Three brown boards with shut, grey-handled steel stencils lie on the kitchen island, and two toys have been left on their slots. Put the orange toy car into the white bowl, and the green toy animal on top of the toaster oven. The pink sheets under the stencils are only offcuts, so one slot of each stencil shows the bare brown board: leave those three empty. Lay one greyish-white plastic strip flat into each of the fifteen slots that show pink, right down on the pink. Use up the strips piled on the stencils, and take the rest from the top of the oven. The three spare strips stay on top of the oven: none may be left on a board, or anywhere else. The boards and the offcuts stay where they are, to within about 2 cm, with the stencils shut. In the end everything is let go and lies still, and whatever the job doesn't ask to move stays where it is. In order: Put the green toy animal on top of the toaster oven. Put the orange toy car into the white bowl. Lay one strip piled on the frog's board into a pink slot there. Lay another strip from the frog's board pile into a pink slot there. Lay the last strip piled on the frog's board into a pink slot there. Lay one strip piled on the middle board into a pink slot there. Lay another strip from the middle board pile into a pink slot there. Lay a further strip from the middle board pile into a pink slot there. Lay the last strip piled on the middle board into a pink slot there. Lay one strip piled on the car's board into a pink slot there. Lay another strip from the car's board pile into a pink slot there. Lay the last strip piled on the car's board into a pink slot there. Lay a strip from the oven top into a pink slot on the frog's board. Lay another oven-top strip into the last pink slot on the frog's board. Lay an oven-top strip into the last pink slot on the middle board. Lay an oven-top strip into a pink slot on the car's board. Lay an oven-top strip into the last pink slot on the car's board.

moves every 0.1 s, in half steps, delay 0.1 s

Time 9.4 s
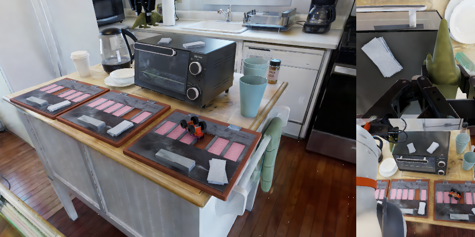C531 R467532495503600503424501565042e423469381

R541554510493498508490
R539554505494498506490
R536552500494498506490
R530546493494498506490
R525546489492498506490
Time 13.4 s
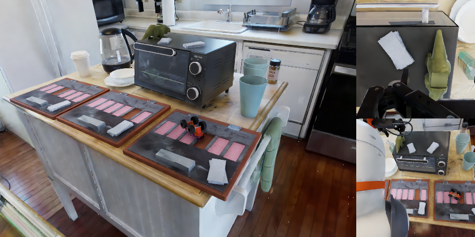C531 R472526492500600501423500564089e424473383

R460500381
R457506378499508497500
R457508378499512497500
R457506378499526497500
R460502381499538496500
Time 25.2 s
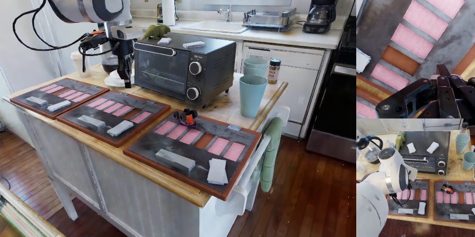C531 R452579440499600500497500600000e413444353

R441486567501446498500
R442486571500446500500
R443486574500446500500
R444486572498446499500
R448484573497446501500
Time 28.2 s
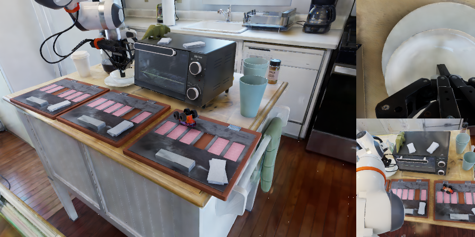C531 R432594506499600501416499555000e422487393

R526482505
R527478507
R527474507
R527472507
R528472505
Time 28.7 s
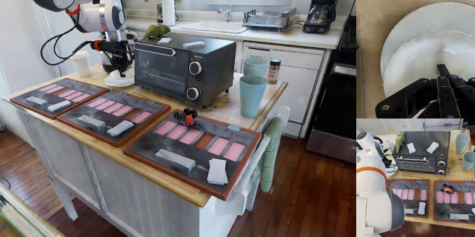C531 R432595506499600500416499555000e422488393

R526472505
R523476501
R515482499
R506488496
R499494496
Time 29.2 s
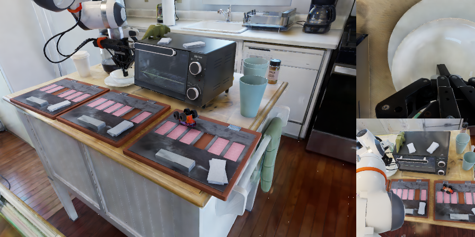C531 R435592507501600501415500553000e422488393

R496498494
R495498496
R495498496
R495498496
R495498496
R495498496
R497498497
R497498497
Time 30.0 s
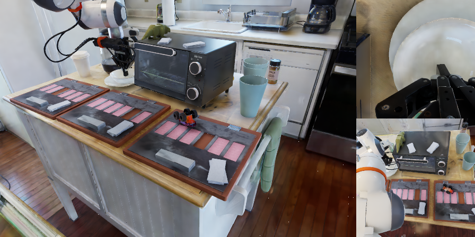C531 R435592507500600500415500553000e421488393

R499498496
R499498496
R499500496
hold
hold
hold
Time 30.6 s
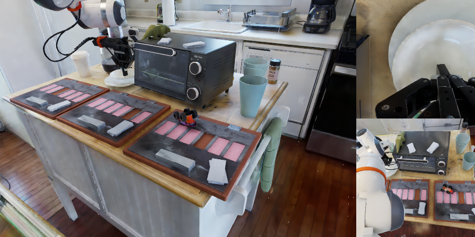C531 R435592507500600500415500553000e421488393

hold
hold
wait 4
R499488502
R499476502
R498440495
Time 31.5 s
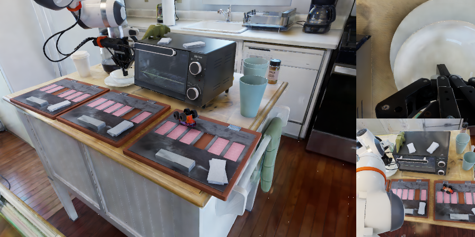C531 R435591507500600500415500553000e421487393

R494410487
R485398457497500501540
R477400431497500501540
R471428406497500501540
R467456392497500501540
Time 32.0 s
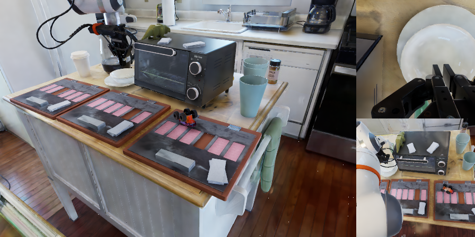C531 R434577503500600501416500554016e421478388

R473480417498500499540
R470494420501502498540
R467498423503502499540
R461496417504502499540
R461490411506502500534
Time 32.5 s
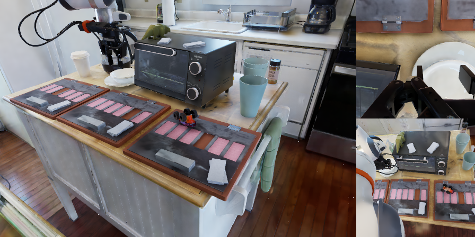C531 R430574486499600497415501553059e421464377

R470486407507510498525
R477482406507518498517
R493482409506530496508
R504480413506540496500
R521480420506546496500
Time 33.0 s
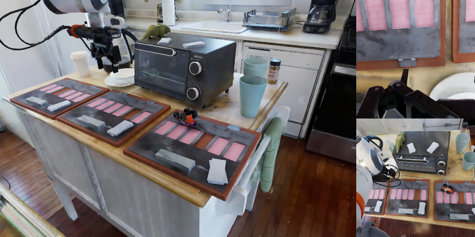C531 R428576467498600497421501562089e418452365

R532478431508548496500
R547478442508548494500
R555478449508548494500
R561480457508548494500
R564480461506548494500
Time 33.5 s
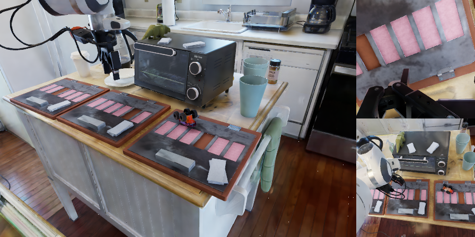C531 R437575450498600497444502583089e413445356

R563480464506548494500
R564482467506548496500
R563482469508548496500
R565482470508548496500
R565484470506548496500
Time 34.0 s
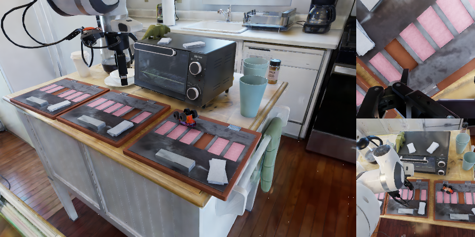C531 R451575437498600497474503596089e410442351

R565484470506546494500
R565484470506546494500
R567484470506546496500
R567484470506546496500
R569486473506546496500
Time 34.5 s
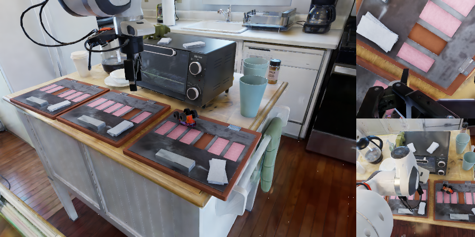C531 R465574425498600497506503600089e410441347

R570488473506548496500
R572490476506548496500
R575490479504546495500
R578490482504546495500
R583490486504546495500
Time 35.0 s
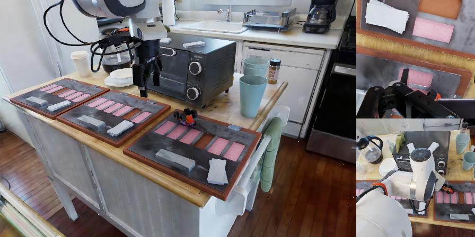C531 R478574412498600498538503593089e412441344

R587490492505546498500
R592492496505546498500
R596498499504546499500
R573504516504532501500
R567514521504528501500
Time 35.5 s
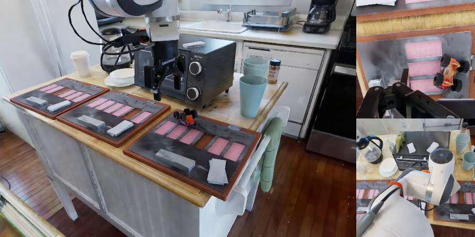C531 R493573402501600499564500577089e414441342

R560518523503526503500
R560520523501526503500
R550516528501518503500
R540522531501516503500
R531526534501514503500
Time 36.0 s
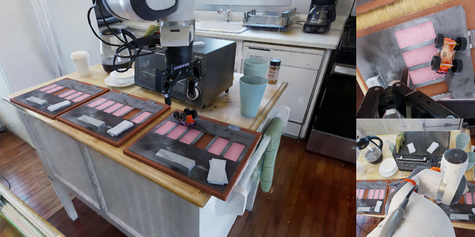C531 R501575398500600500577500564089e419444342

R528530535499514502500
R526528534500512500500
R528528537501510498500
R527524539501506498500
R526524543
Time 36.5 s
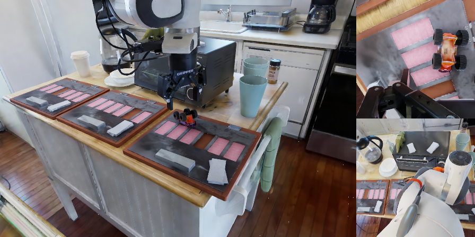C531 R503579397498600500583502555089e423446342

R525524544
R523524544
R523520544
R523516544
R523512544499496496500
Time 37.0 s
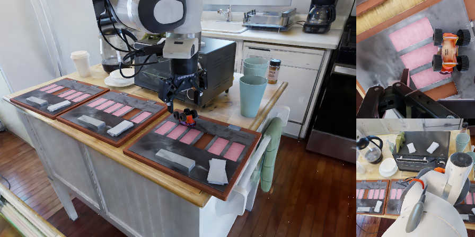C531 R503581397498600500584502554089e424447342

R523508544499496496500
R521508543499496496500
R519508538
R516506527
R513504513
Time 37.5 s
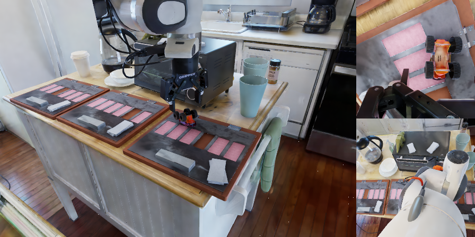C531 R504582401499600499584501555089e426448344

R510500501
R503496497
R499494496
R497494497
R495496496
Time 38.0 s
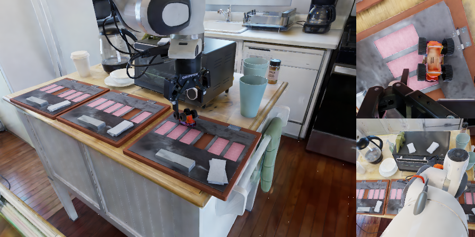C531 R506583403500600500584500555089e428450345

R495496496
R495496496
R495496496
R495496496
R495496496
R492506499
R488518504500498500500
R487534506
R489544507
R492550510
R496550511
R499546510
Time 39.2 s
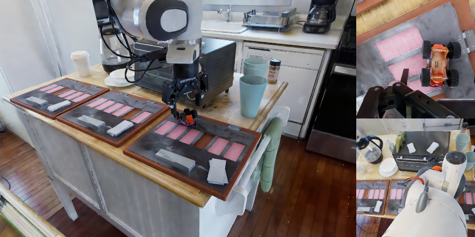C531 R505587402499600499583501556089e429451345

R501536509
R502532507
R504530508
R504532508
R504534508
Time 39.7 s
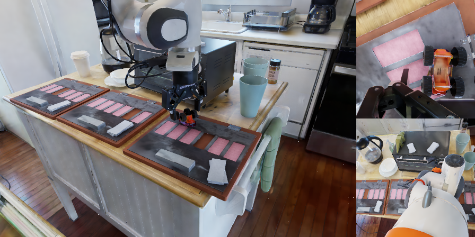C531 R504591403499600500583501556089e431452346

R504530508
R504526508501500498460
R504520508501500498460
R504516506501500498460
R504514506500500500460
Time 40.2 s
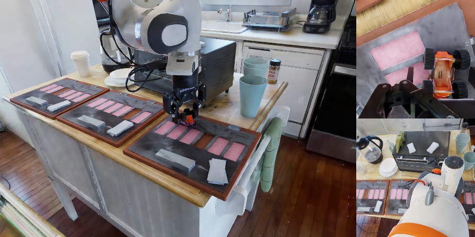C531 R504593403499600500583501556072e432453346

R504514506500500500460
R504514506500500500460
R504512508500500500460
R502512507500500500460
R502512507500500500460
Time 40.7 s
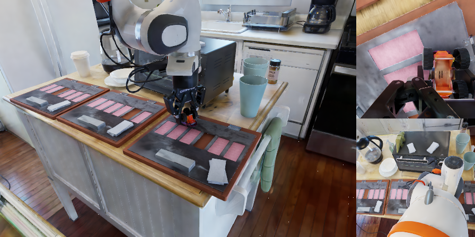C531 R504594403500600500583500556053e432454347

R500512506
R500510506
R498510506
R496510505
R497508503
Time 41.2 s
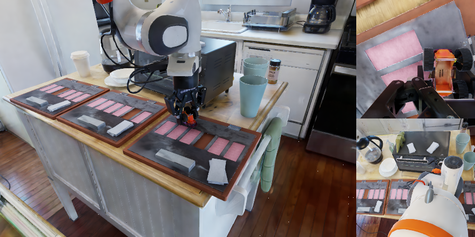C531 R505594403501600500583500556053e433454347

hold
hold
hold
R498482499
R498468499
R494432500
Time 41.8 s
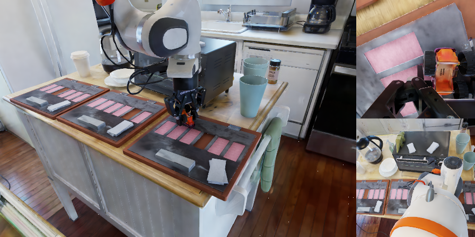C531 R505595404500600500583500556053e433454347

R489398501
R484386497
R479386493
R479410487
R481438483
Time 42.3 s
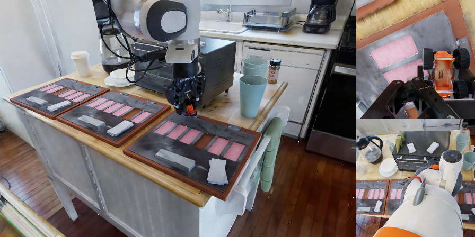C531 R505585406501600500583499555053e429451347

R480458478
R480470478
R480470478
R482468479
R485468482
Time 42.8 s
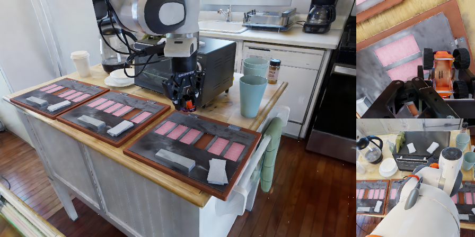C531 R504583406500600499583500555053e427449346

R490472486
R494480492
R497492497
hold
R503506503
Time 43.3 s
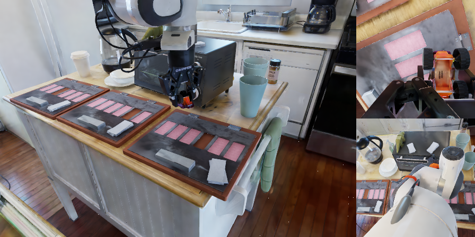C531 R502578403500600499583500556053e423446344

R505506504
R507506504
R507506504
R507506504
R507506504
R507504504
R507504504
R507502504
R507500504
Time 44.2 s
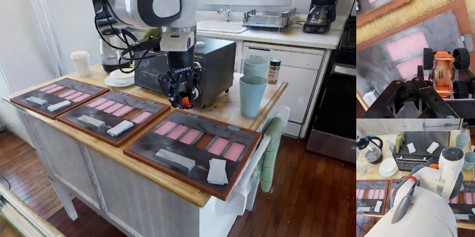C531 R501579403500600499583501556053e423447344

R507500504
R505500504
hold
hold
hold
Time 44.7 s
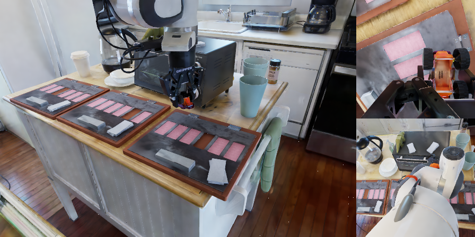C531 R502579404500600500583500556053e424447344

hold
R492498504
R484496509500496500490
R461490521500482500490
R440486532500468500490
R419482540500458500490
R406478540498454499490
R425478521499466497490
R423476520497466497490
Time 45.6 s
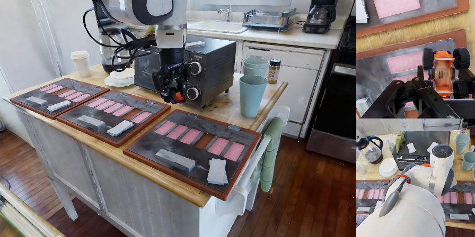C531 R495578412498600501572500570053e422446345

R421476522497462497490
R436480514499470497490
R428482520499468497490
R424482525499464497490
R414484534499458497490
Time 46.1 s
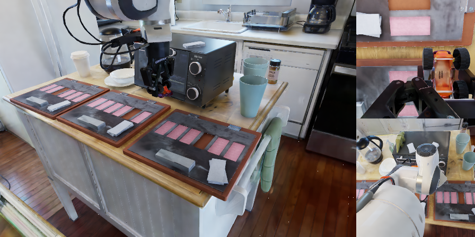C531 R483576419498600501553500585053e417444347

R408484540499454497490
R407486544499452496490
R409488543499450496490
R413490544498450495490
R416492543498450495490
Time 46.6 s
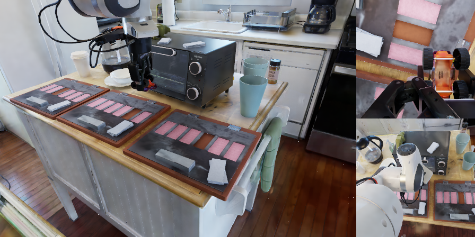C531 R468575431498600501527499596053e414443349

R420492542498450495490
R422494543496450494490
R424498542496450494490
R426500544496450494490
R424502548498450495490
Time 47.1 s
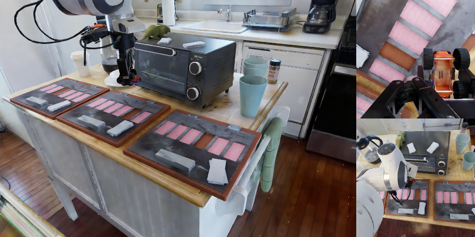C531 R453574442498600502496498600053e411443352

R427502551497450497490
R430502556497448497490
R431502561497448497490
R434502564497448497490
R434504564495450496490
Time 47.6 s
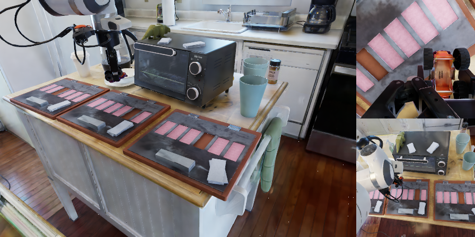C531 R438574453499600502466498594053e411444356

R441502568495450496490
R447502575494450498490
R459502583494450498490
R470504589494450498490
R485504594494450498490
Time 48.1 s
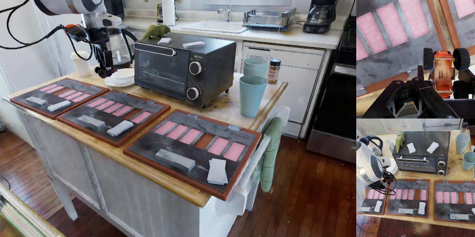C531 R426574466499600502439498579053e413449363

R496506598494450498490
R512506601495454496490
R524508603495458496490
R535510601495472496490
R542512601495482496490
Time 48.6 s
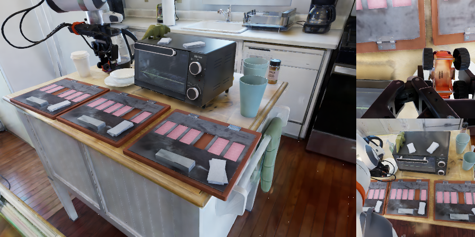C531 R425574483499600502419498558053e419459373

R547520598495492496490
R547524598495496496490
R542538588495498496490
R537548578496498494490
R530548561496498494490
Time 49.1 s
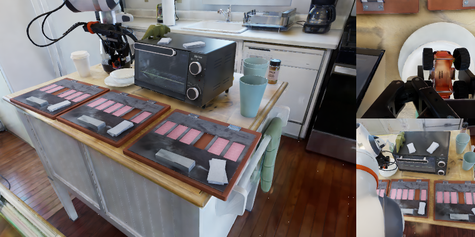C531 R431577500497600502416497554053e422473385

R522548541494498494490
R517542525494498494490
R516534514494498492490
R514528507496498492490
R513522505496498492490
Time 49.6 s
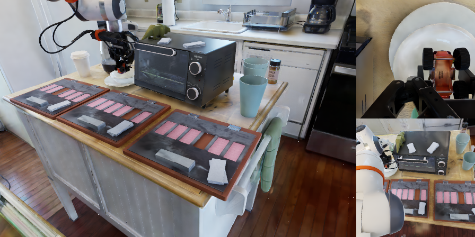C531 R433586506496600501416496554053e422484391

R511516504496498492490
R511516504497498490490
R511518504497498490490
R509520503497498490490
R509514503497498490490
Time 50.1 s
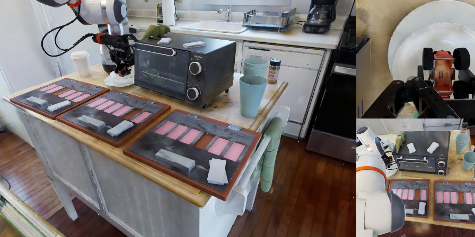C531 R434589506496600501416496554053e422486392

R509508503499498491490
R511504504499498491490
R511500504499498491490
R511500504499498491490
R511500504499498491490
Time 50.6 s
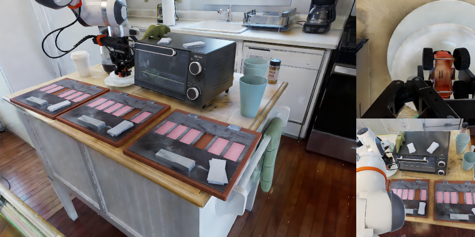C531 R434591506496600500416497554053e422487393

R508500503498500493490
R504500501
hold
hold
hold
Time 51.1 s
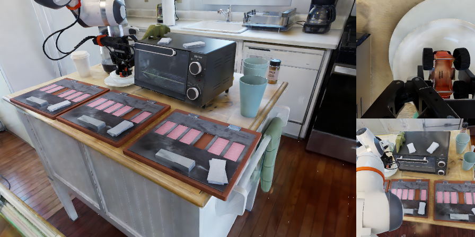C531 R435591507500600500415500553053e421487394

hold
hold
hold
hold
hold
